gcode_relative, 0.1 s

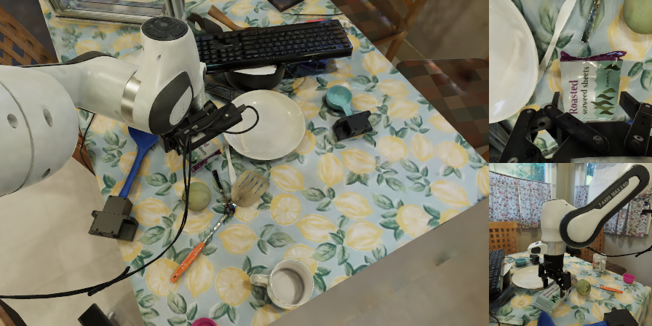R 677 175 46, -1 0 -100, -98 20 1, 83. Camera 462 -176 717, 34 29 -89, 66 -75 0

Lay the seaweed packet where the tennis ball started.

G91 G1 X-0.9 Y0.6 Z-2.6
